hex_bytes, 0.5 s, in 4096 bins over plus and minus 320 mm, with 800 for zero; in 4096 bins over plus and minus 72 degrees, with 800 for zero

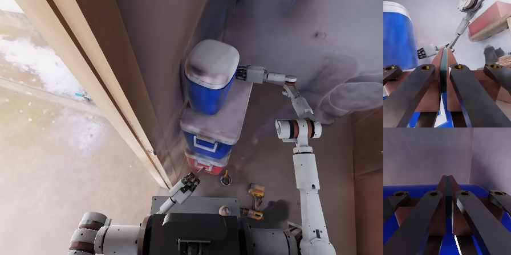R 177 804 752, -92 19 33, 17 98 -9, 0. L 36 924 249, 69 -43 59, 71 23 -67, 0. Camera 1716, -2 89 46, 100 2 0

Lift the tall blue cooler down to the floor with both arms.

7CE8A18787FE823808FFF800800800800800800FFF
